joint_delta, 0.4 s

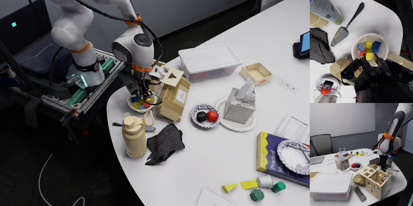R joints 14 -1 -17 -164 2 160 -62, 343 -23 83, -6 1 -100, -83 56 5, 37. Camera 662 -571 834, -26 56 -79, 91 42 0

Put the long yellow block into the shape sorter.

R504524510491574537455499
